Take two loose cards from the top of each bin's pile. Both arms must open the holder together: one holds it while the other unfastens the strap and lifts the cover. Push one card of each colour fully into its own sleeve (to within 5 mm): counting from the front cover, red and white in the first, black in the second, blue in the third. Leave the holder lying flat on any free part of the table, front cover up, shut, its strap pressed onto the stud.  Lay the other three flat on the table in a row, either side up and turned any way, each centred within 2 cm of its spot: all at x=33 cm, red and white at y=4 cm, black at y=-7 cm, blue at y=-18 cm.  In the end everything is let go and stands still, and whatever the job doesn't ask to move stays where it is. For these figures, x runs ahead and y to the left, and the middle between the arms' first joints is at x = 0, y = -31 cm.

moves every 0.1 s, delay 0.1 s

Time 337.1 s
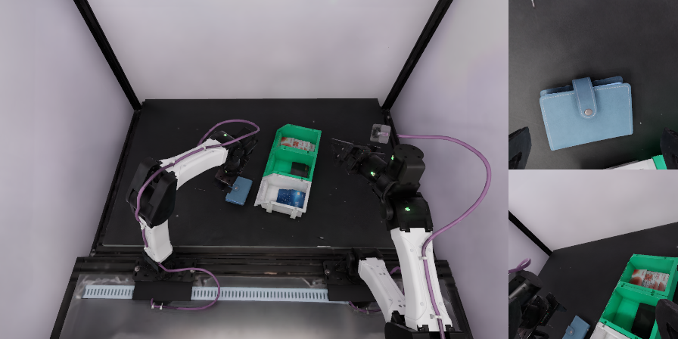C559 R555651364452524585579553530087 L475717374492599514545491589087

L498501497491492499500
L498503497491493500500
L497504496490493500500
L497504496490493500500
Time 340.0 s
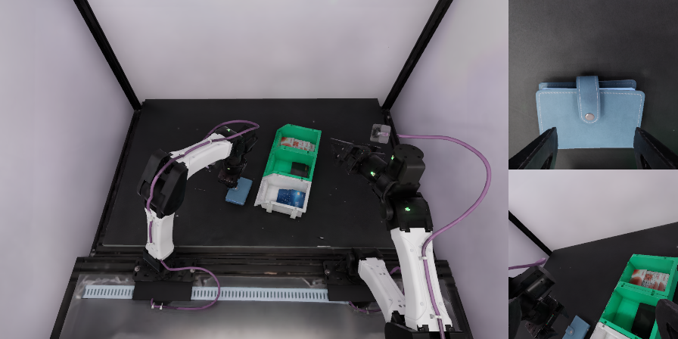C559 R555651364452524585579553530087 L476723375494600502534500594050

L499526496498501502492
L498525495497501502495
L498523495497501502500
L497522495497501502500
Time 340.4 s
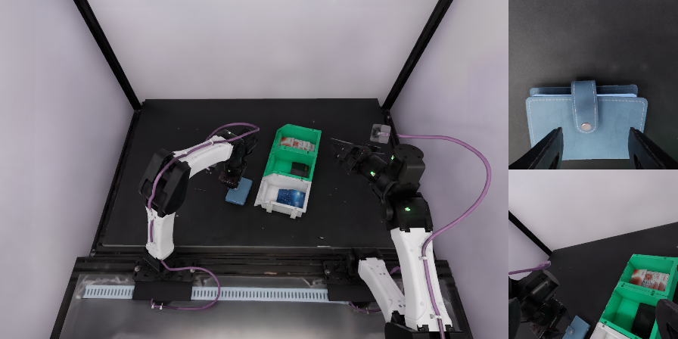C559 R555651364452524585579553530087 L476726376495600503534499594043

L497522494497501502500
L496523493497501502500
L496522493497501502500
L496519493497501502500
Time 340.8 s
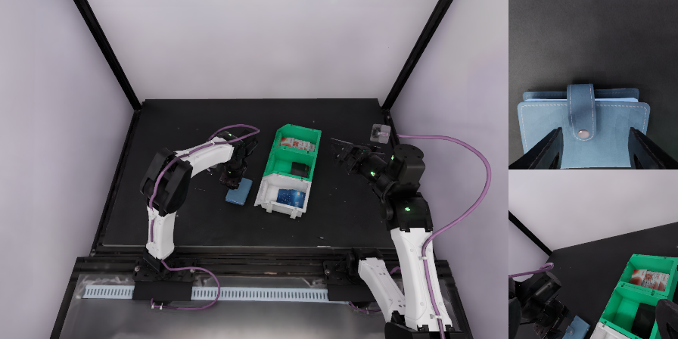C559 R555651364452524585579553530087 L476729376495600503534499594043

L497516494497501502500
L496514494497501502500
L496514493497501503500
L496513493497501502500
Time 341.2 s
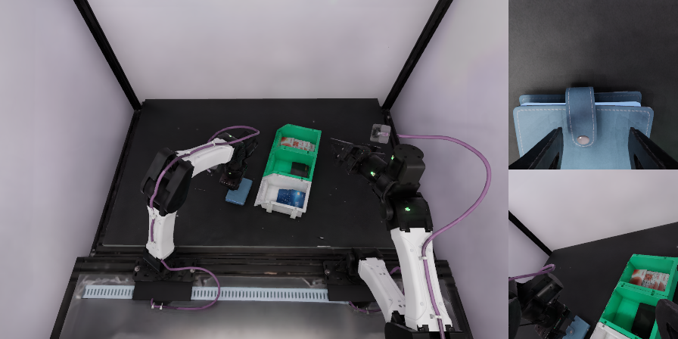C559 R555651364452524585579553530087 L476731375494600502534500594043

L498508495
L499503498
hold
hold
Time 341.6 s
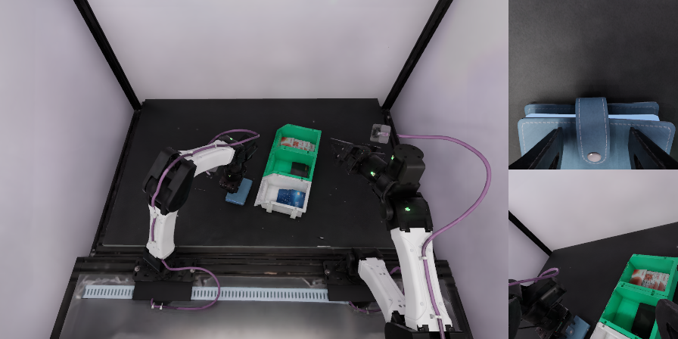C559 R555651364452524585579553530087 L475733374493600501534502594043

L501500500500501500482
L501500500500501500482
L500500499499501500488
hold
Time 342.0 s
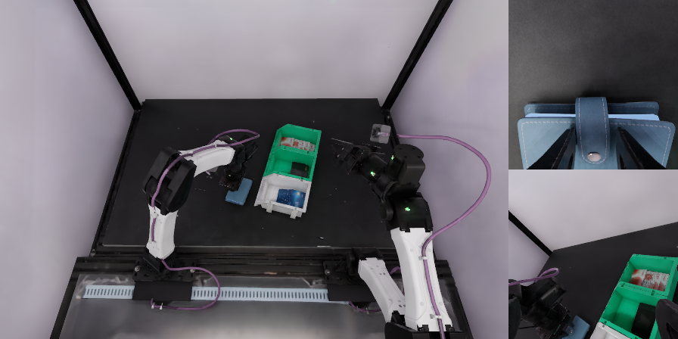C559 R555651364452524585579553530087 L475733374493600501534502594026

hold
hold
L500500500500500500484
L500500500500500500484
L501500500500500500489
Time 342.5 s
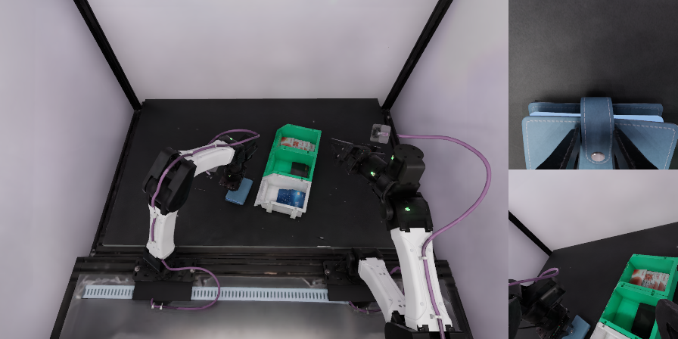C559 R555651364452524585579553530087 L475733374493600500535502594019

L501500500500500500491
L501500500500500500491
L500500500500500500491
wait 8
R492510492498495495500 L500493500
R483520483497490489500 L500487500
R484520483497490489500 L500487500
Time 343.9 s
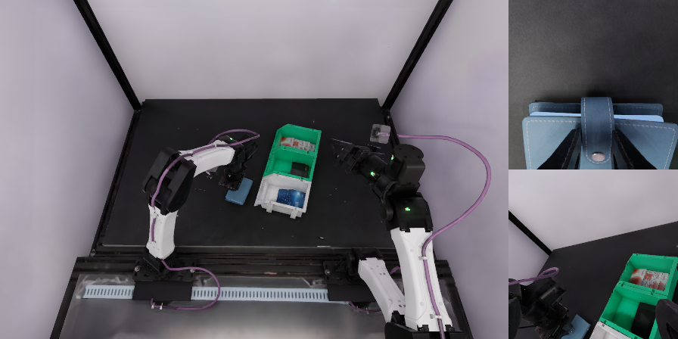C559 R554652364451526583580552531087 L475733374493600500535502594019

R480524478496488486494 L499486499500508500490
R481527477496487484494 L498486498501516500490
R484523481497489486500 L499486498501515500490
R483526479497488485500 L498486497501519500490
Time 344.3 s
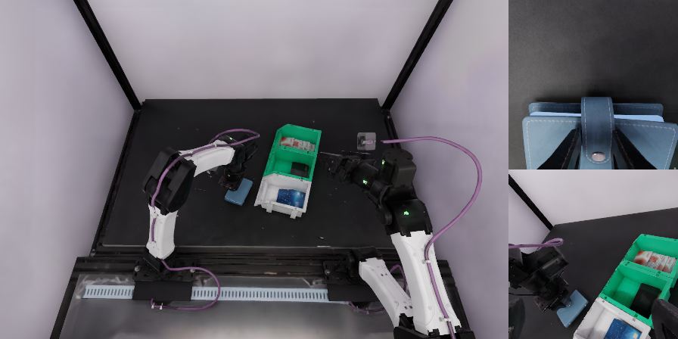C559 R547659357443536574580544540082 L475733374492600500543503590019

R483529477496488483500 L496486495501522499490
R485524481497490486500 L496486495501518499490
R484526479497489484494 L496486494501520499490
R486529479497489483494 L497486496502522499490
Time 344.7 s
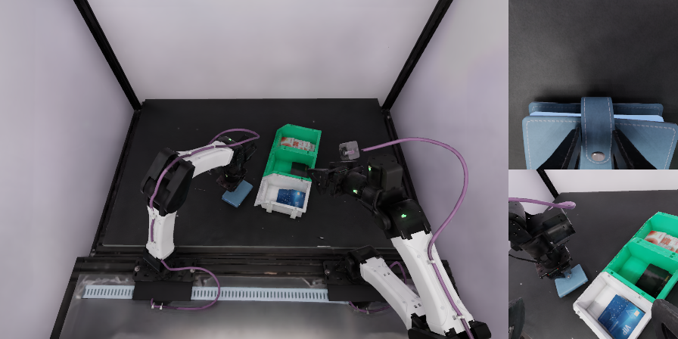C559 R541665352440546566580536548080 L474732373492600500558505581019

R488524482497491486500 L498486497502518499490
R486527480497489484500 L498486497502520498490
R487529481496490483500 L498486497502522498490
R488524484497491485500 L499486498503518498490
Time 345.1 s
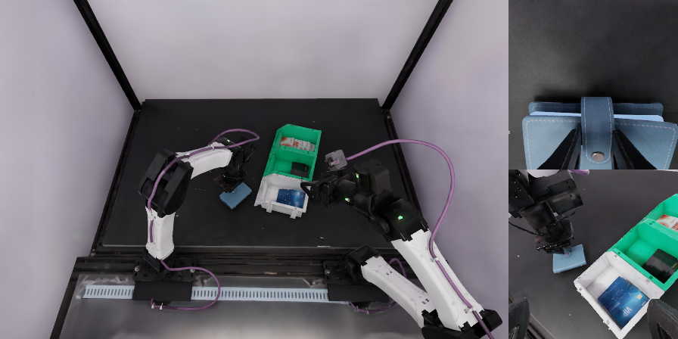C559 R536671345439555557578527557076 L473732372492600501573506568019

R486527482497490484495 L498486498503520498490
R487530483497490483495 L499486499503522497490
R490524485498492486500 L499486500503518497490
R488526482497490485500 L500486499503520497490
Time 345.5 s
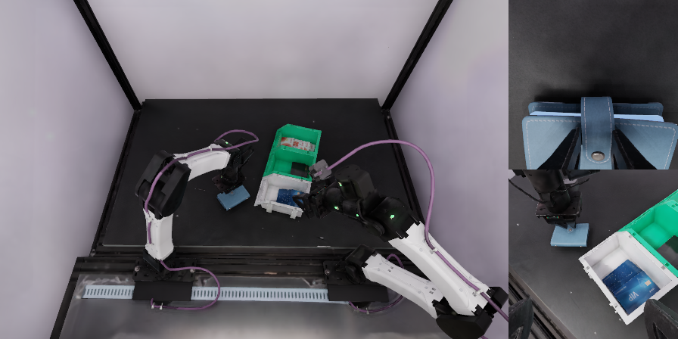C559 R529679338440566545572520567072 L472732370492600501585506553019

R488527482497490483500 L499487500504521497490
R490522485498491486500 L500486501504517497490
R487525482497490485494 L500486500504519497490
R487525482497490485494 L500486500504521497490
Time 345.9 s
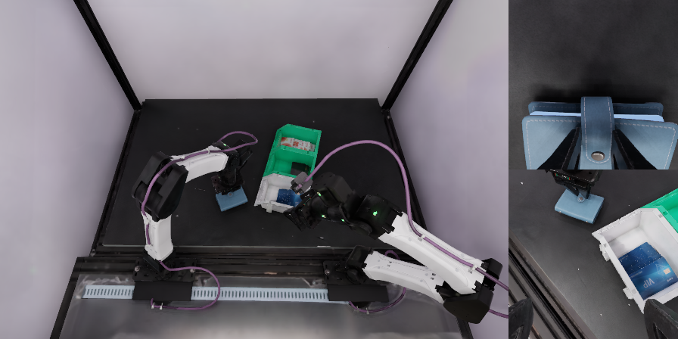C559 R524686334445576536567514573069 L471732369493600502593506537019

R490519485499492488500 L500486501504518497490
R487522481497490487500 L501486500503520497490
R487522482498490486500 L502486501504521497490
R489518485498491488500 L502486501504517496490
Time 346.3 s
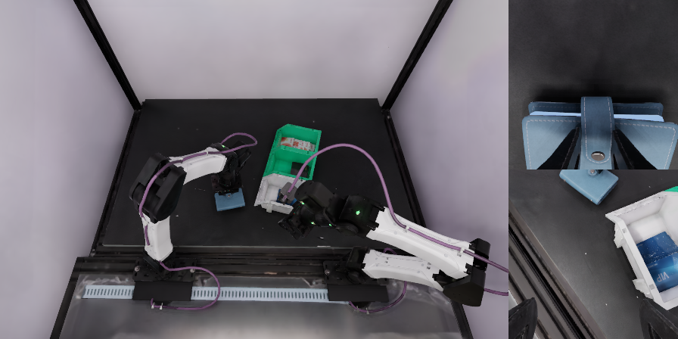C559 R519694328452584527559508581066 L470732368494600502598506518019

R486519482497490487494 L501486499504519496490
R484517482498489487494 L502486499504521496490
R485511485499491490500 L503486501504518496490
R490503491500494494500 L503486500504520496490
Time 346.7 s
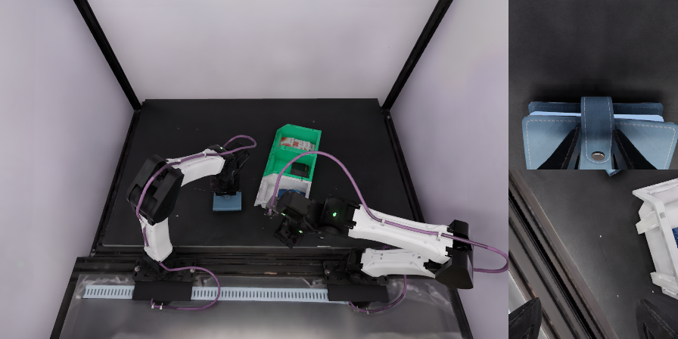C559 R515703321464592517549504587060 L470732366495600502600505499019

R497493500 L504486500504522496490
R498489502 L504487498504525496490
R498489502 L505486497505527496490
R499490501 L507486496505529496490
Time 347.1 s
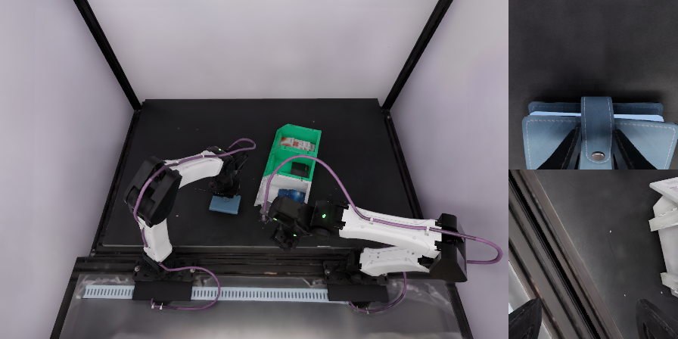C559 R514703321465592516549503587060 L469732364496600502598505478019

R499491501 L508486496505530496490
R500496500 L509486496504530495490
R501498499 L510487494504530495490
L510487493504530495490
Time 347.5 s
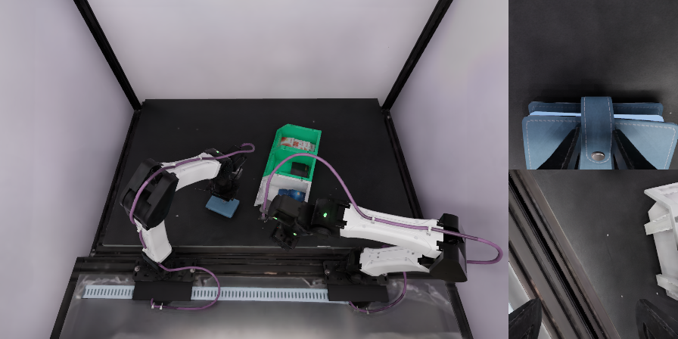C559 R514702322464592517549502587060 L469732362497600502589504454019

L510487493504531495490
L511487493504531495490
L511488493504531495490
L511488492504531495490
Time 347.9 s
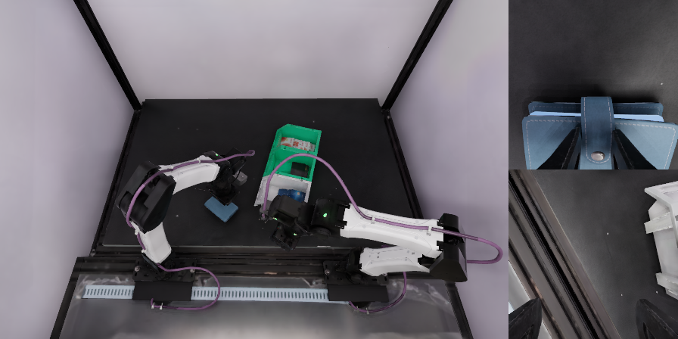C559 R514702321465592517548502587060 L469731359499600502572502431019

L511488491503531495490
L511488491503531495490
L511488490503531495490
L510489488503531495490
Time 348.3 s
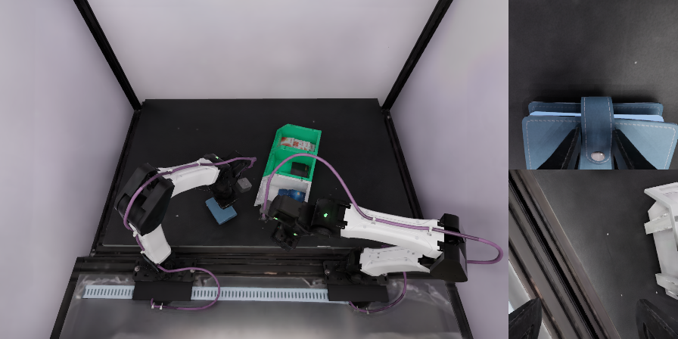C559 R514701321464592518548502588060 L470731356500600501550501413019

L510489488503530495490
L510489487503530495490
L511489487503530495490
L511489486503530495490
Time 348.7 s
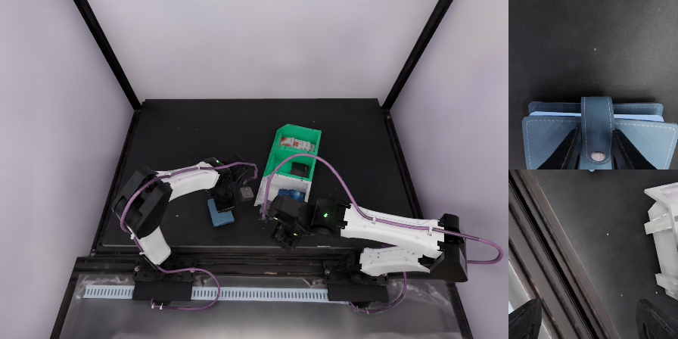C559 R514701321464592518548502588060 L471731352501600500524500403019

L511489486502530495490
L511489486502530495490
L510490485502530495490
L509491484502531496490
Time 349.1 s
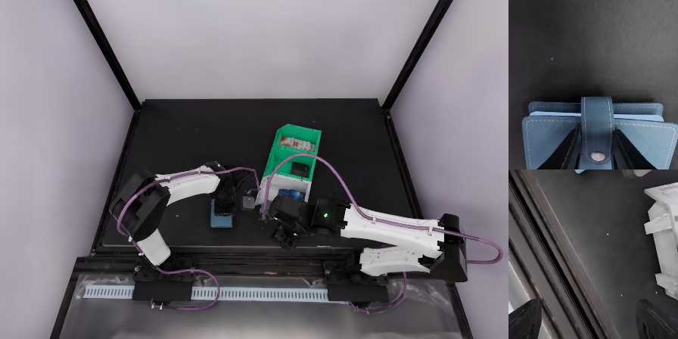C559 R514701321464592518548502588060 L472731348502600499496499400019

L508491483501531496490
L509490484501530495490
L508491484501529496490
L507491487501522496490
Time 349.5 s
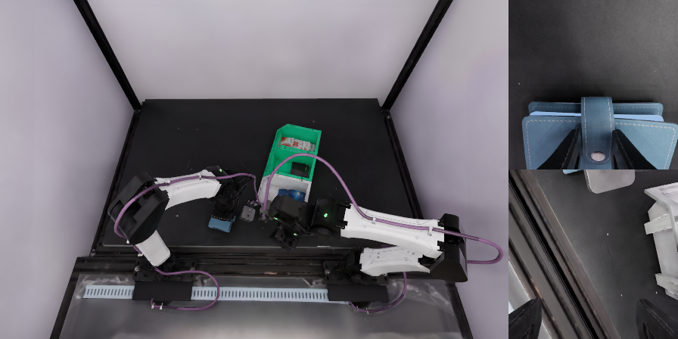C559 R514701321464592518548502588060 L473731344502600498469499405019

L506493488501518496490
L505495490500515496490
L505495491500511496490
L507496494501508496490
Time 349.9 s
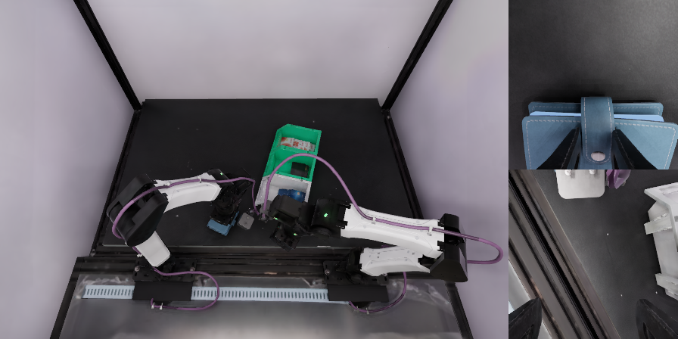C559 R514701321464592518548502588060 L473732341502600497454498411019

L508498497501505496490
L508501498501503496490
L508501498501502496490
L507501497501502496490
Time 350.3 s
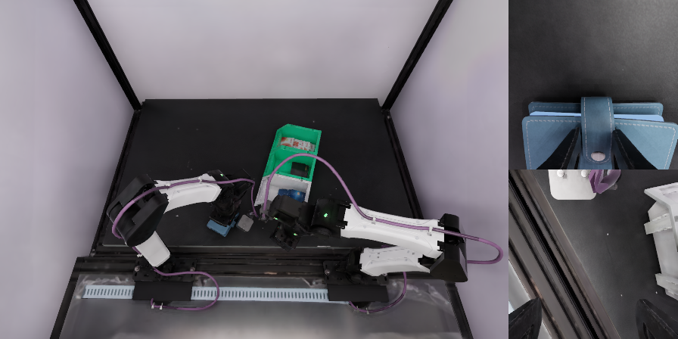C559 R514701321464592518548502588060 L473732341502600497452498412019

L506500497501502496490
L506500497501502496490
L506500497500502497490
L506500497500502497490
L507500497500502497490
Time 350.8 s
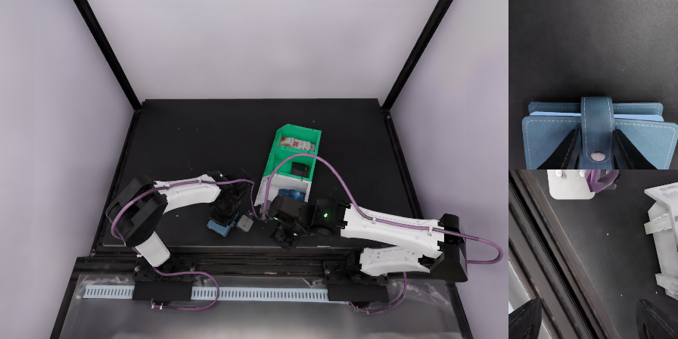C559 R514701321464592518548502588060 L473732341502600498452499412019

L507500497500501497490
L506500497500501497490
L503500498500501497514
L501499500500501497500
L501499500500501497518
L501497502501501497507
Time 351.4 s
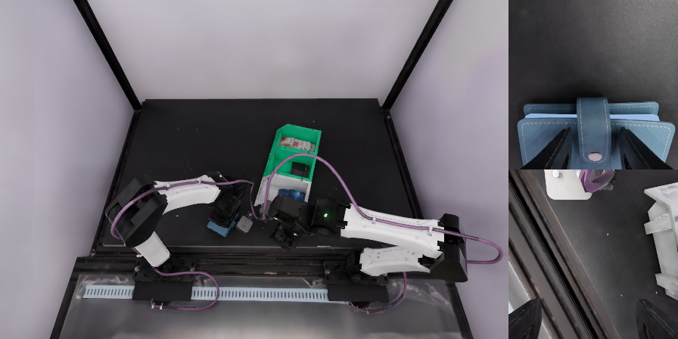C559 R514701321464592518548502588060 L473733340502600497451498413034

L502498502501500497507
L503498504501500497500
L504498504501499497500
L504498505502499497500
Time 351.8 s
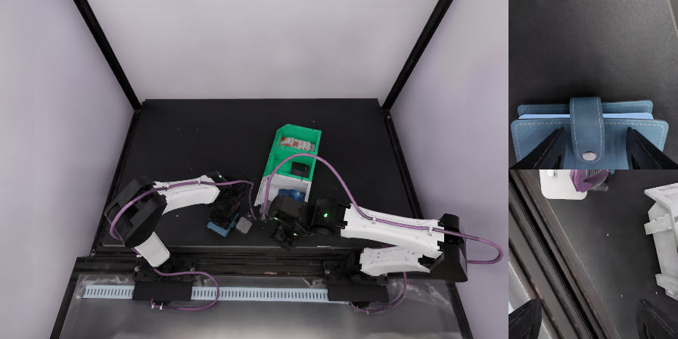C559 R514701321464592518548502588060 L472733339502600496449498414040

L504498505502499497500
L504498505502499497500
L502488505502500497500
L499479505502501497500
L497474506499498497500
L496470507497494496500
L497473507493487496495
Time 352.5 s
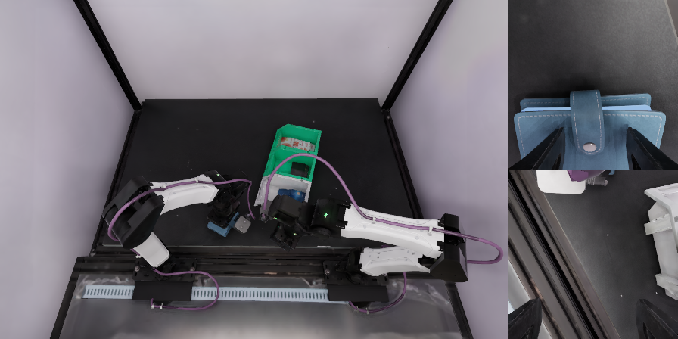C559 R514701321464592518548502588060 L471730341503600496450498414040

L496480504489483495495
L496484501486479495493
L496488499484477496500
L497490499483475496494
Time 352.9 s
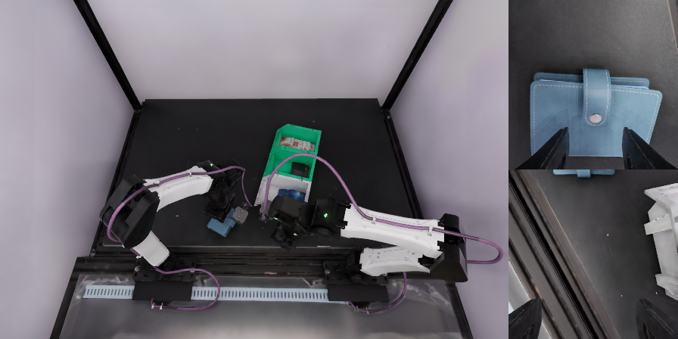C559 R514701321464592518548502588060 L469727343508599487463491407033

L498491498482475496500
L498491499482474496495
L499489499482474496500
R491505504 L499489500482474496494
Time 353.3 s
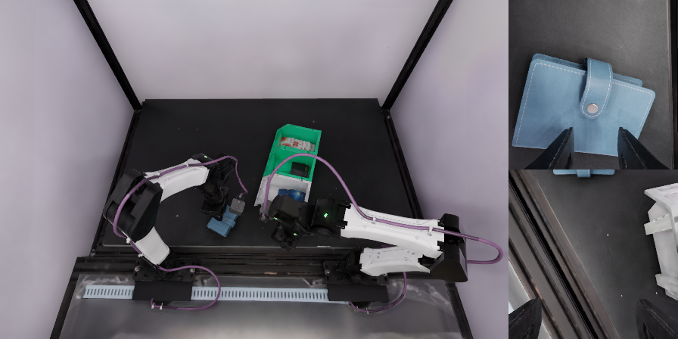C559 R514701321464592518548502588060 L467727343514596475483478404027

R483510508500501501500 L499489500481474496500
R472518513500501501494 L499489500481474496494
R465523517500502501494 L500489500481474496500
R471518515 L502488499486480497500
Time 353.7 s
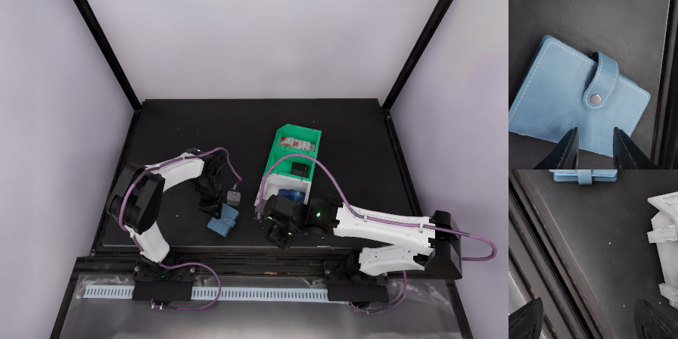C559 R508705323465592517548502588055 L464727344523591465503463407020

R469516517501503502500 L502487499486480497500
R466515518502503503500 L502487500485479497500
R472513516501503503500 L502488501487482497500
R471518517501503502492 L501489502485481497493
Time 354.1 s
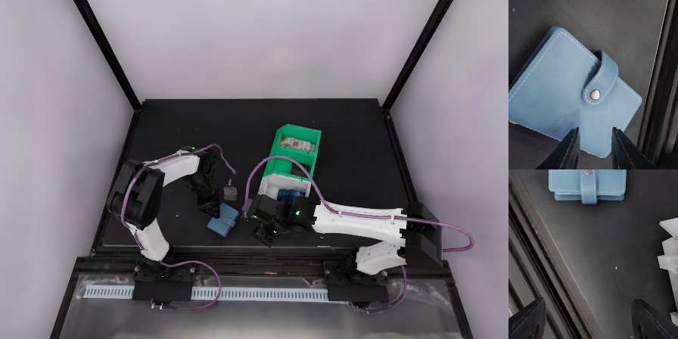C559 R499710327463591518548502588055 L463727344531586460517454413020

R470518519501504502492 L501488501485480497493
R474515517501503502495 L502488501487482497495
R472518519501504502500 L501488502486480497500
R474517519501504502500 L501488501485481497500
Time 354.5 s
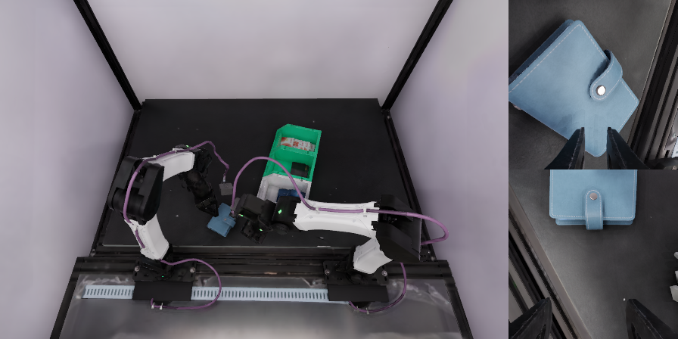C559 R491715330462591518548502588047 L463726345538582458528446420014

R475515518501504502500 L501489500485482497500
R478516517501505501493 L501489500486483497495
R483514515501505501493 L502488500488485497495
R484512515501505500495 L502488499488486497500
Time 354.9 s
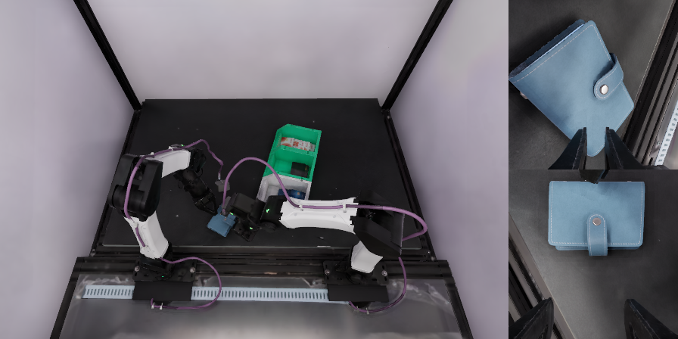C559 R483719333461590519549503587041 L462726346545578456537439430007

R487512515501505500500 L502490498488487498500
R490511514501504500500 L502490498489489498500
R494511513501504499500 L502490497490490498500
R497510511501504499500 L502490497491491499500
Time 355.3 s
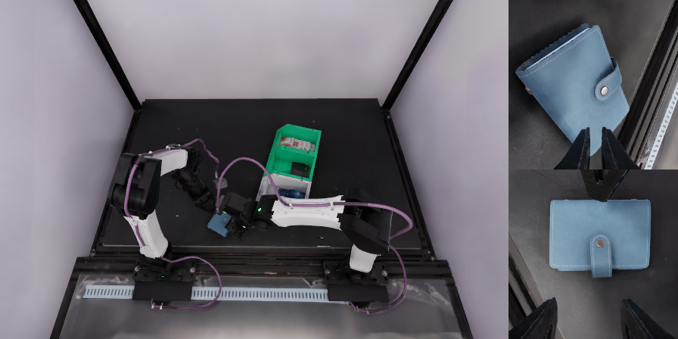C559 R479721335460589520549503587040 L461726346549575456541435435007

R499508510501504499500 L500490498487486498500
R502507509501504499500 L498491498483481497500
R503507509501504498500 L497491499480476497494
R503507509500504498500 L497491498478474496494
